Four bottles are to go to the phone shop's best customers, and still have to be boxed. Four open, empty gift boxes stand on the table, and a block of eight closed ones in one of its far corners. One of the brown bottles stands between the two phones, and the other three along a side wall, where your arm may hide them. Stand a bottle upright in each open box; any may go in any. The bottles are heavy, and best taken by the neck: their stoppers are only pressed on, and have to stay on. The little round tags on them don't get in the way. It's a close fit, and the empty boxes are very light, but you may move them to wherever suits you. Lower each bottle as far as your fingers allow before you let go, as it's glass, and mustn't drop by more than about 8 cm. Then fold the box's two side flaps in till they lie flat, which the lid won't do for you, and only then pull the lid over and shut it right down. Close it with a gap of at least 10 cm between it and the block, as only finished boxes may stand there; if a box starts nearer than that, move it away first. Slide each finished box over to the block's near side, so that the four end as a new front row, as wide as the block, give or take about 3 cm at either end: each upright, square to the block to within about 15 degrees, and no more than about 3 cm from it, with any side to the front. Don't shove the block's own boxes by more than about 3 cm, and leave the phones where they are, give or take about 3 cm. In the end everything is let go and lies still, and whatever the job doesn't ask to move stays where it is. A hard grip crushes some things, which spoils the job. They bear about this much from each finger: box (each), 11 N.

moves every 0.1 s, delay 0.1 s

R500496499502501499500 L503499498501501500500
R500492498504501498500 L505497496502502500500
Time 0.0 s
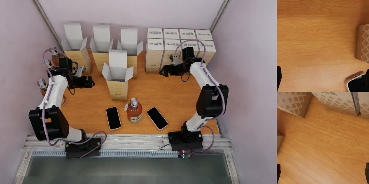C561 R548694397445577531582543538092 L426696373524589539597477494092

R501481496509503496500 L513494489504506499500
R502468495515505494500 L519487485508509499500
R501453494522506491500 L527480480512512498493
R500444496527507489500 L532476478514515497493
R501443497528508488500 L536475477515516496491
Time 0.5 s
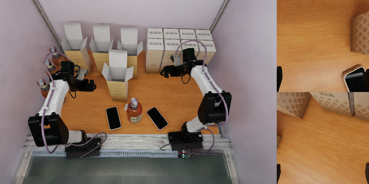C561 R549688394451577541586534539092 L431695367526588540597477487088

R504446498528510488500 L537477478515517496500
R505449498527509489500 L538478478514517495494
R506450497527509491500 L537478478514518495500
R504453493526504496489 L537477478514518495494
R502457489526500500489 L537478477515517495500
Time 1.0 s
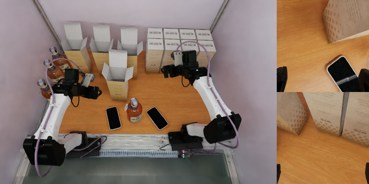C561 R548671389463567565591511540091 L444688357536581546592479466078

R499462484524494506479 L538479477515517495495
R494464481524488509486 L538480477515517495500
R490464478524484512478 L538482478514516495500
R487464476524481513487 L537485479513514495500
R484463474524478514478 L536487480513513495500
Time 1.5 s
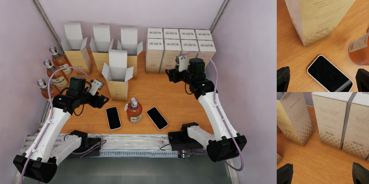C561 R549663381455548575588509547060 L459683346550572547580483442073

R483461472525477514486 L535487482514511495500
R482461471525476514478 L535486484514510495500
R481462468525475514486 L535484485515510494500
R482463468524476513478 L533484487514508494500
R484465470522478512486 L529484491513506494500
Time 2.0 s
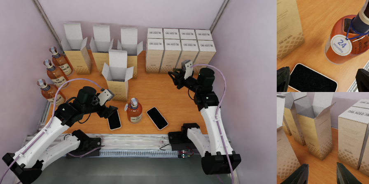C561 R547655371433523571574511566028 L473681334562565543564490424073

R485468473520480510491 L525484494511504494500
R488473480515485507500 L516485501509500494500
R490476482514487506491 L514486502508499494500
R493481485511490505491 L513487502507499494500
R495484486510491505495 L514487500507501494500
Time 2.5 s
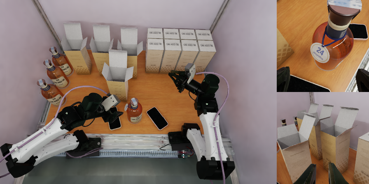C561 R544648363420504561561507579010 L481680330567561543556496417073

R496484486510492504500 L513487500506501494500
R496484488509493503500 L512487501506500494500
R496487490508494503500 L510487502505500494500
R497488490508495502500 L510488501505500494500
R497489490507495503500 L510488501504500495500
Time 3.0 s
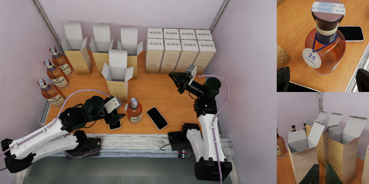C561 R543645360416496554554505584007 L484679328569558543553499415073

R498489491507496502500 L510489500504500495500
R499490493506497502500 L509488502503500495500
R499492495505498501500 L506488504503499494500
R500494496504499500500 L505488505503498494500
R500495497504499500500 L505488505503498494500
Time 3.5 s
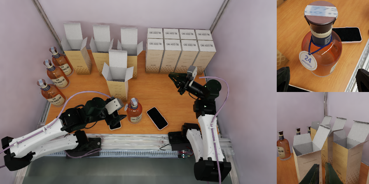C561 R542644358414492551551503586007 L486678326571557542551501414073

R500495497503500500500 L505490504502499495500
R500496498 L504491504502499496500
R500498499 L503494503501499497500
L502496501
L501498501
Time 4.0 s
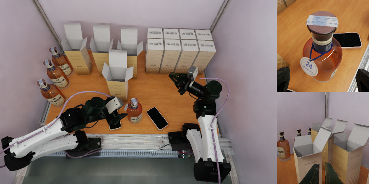C561 R542643357414490550550500586007 L487676327572553544552501414073

hold
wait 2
L502502501
L505504503
L512509508
L519515512
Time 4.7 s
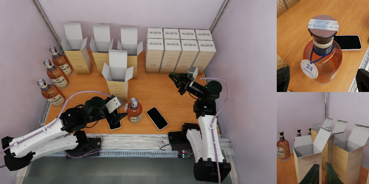C561 R542643357414490550550500586007 L488676328573552545552500415073

L525521515
L528520515
L522511512
L520506511502501497500
L517502510502501496500
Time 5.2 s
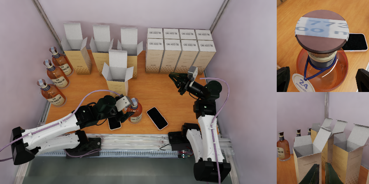C561 R542643357414490550551500586007 L495685333570556543552500415073

L517504509502501497500
L513506507
L510505506
L509503505
L509504504
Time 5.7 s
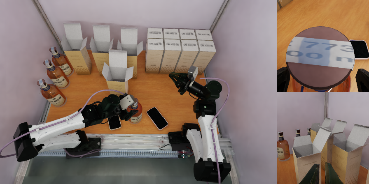C561 R542643357414490551551500586007 L500686336572554544552500415073

L508506504
L507505503
L506505503
L506505503
L505504502
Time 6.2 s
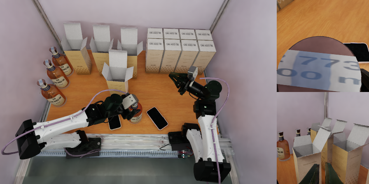C561 R542643357414490551551500586007 L503687338572553544552500415073

L503503501
L502502500
hold
L501502500
L500503500
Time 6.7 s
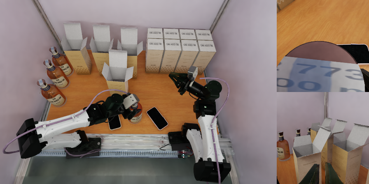C561 R542643357414490551551500586007 L504687338572553544552500415073

L500503499
L500502499
L499502500
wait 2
L500501500500500501460
L500501500500500501460
L500500500500500501460
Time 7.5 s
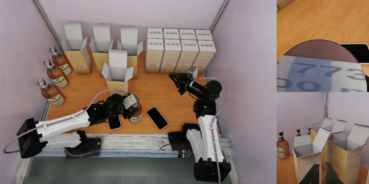C561 R542643357414490551551501586007 L504688338572553545552500415047

L500499500500500500465
L500499499500500500468
L500499500500500500468
L500499499500500500468
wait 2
L504485502502500496490
L508470505505500492490
L509468505505500492490
R500501500 L509454505506500491490
L509439505506499490490
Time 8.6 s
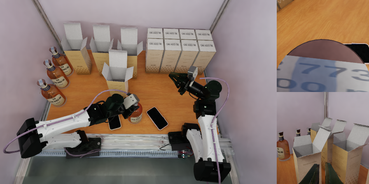C561 R542643357414490551551501586007 L504688338572554545553501415033

L509430506507498489490
L508417506509496486490
L510420509510496483490
L512426509511496482490
L509421508511495481490
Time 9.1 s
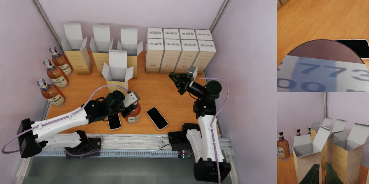C561 R542643357414491551551501586007 L502683338568559544553502415033

L508426508510495481490
L509426508510495480490
L509417508511494478490
L508421508511494479490
L509423508511495479490
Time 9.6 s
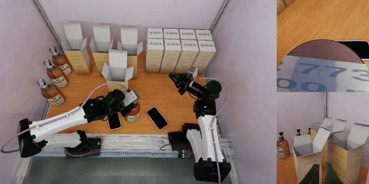C561 R542643357414491551551501586007 L501679337565561546555504417033

L510428509511496478490
L505419508512493478490
L505421507512494478490
L506421507512494478490
L508425509511495477490
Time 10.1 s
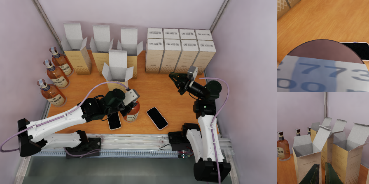C561 R542643357414491551551501586007 L501675337564560548557505418033

L504417508512492477490
L504419507511493478490
L505421508512494478490
L506427509511495477490
L502420508512492478490
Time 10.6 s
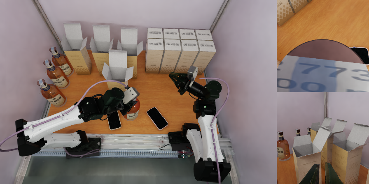C561 R542643357414490551551501586007 L501669337563558551559506420033

L502422507511492478490
L503422508511493478490
L505428509511494477490
L501421509511492478490
L500424508511492478490
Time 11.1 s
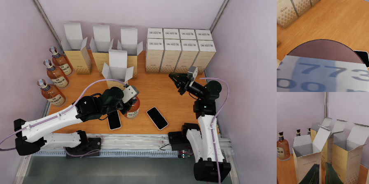C561 R542643357414490551551501586007 L500665337562557554561507421033

L501425508511493478490
L501417508512490477490
L500423508511491478490
L501425508511492478490
L499418509512490477490
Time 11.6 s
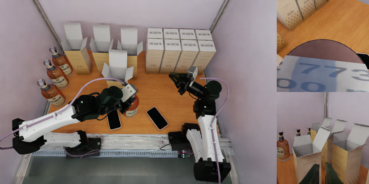C561 R542643357414490551551501586007 L499658336561555557564509424033

L499427509511491479490
L496414508512488478490
L497420509511490477490
L497429509510490478490
L494425509510489479490
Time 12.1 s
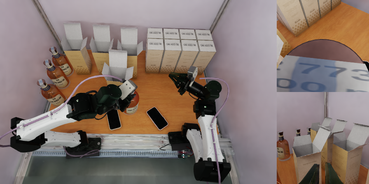C561 R542643357414490551551501586007 L498649336560551562568510427033

L491418508511487480490
L493418507511488479490
L494425508511489477490
L489425509511487478490
L486420508511485480490
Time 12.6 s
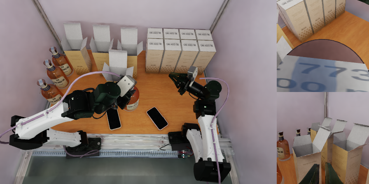C561 R542643357414490551551501586007 L498640336557547567571511431033

L487421508510487480490
L488428508510488478490
L484429509510487478490
L480427510510484480490
L481427510510486480490
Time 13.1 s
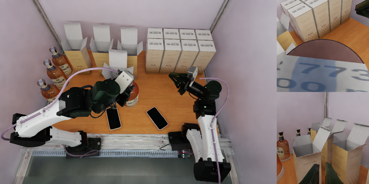C561 R542643357414490551551501586007 L496630336554544572575513436033

L477419512511484477490
L476429512510485478490
L470435518509484478490
L466440524508483476490
L459448531507484474490
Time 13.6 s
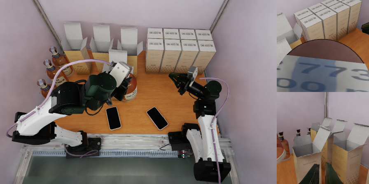C561 R542643357414490551551501586007 L493618338549538578581512443033

L454449537508484471490
L452449536509487469490
L456447531511490467490
L464445527513494468490
L474443523515497469490
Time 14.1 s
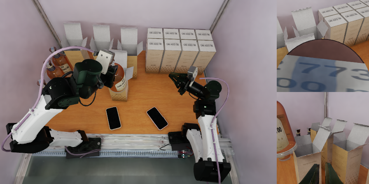C561 R542643357414490551551501586007 L476620352536537586592503460033

L481442519516499471490
L491439509518501475490
L493437505519501476490
L493435504520501476490
L489435506520500477490
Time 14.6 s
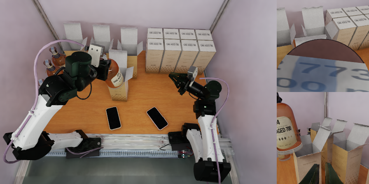C561 R542643357414490551551501586007 L470622360535538586593494465033

L486435506521498478490
L488434503522498478490
L492434501522499479490
L492433501522499479490
L491431502523499479490
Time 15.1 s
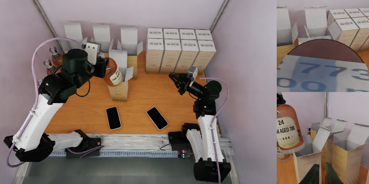C561 R542643357414490551551501586007 L467623363534538586594490467033

L490431502523498479490
L493432500523499480490
L495432497523499481490
L496431496523500481490
L496431496523499481490
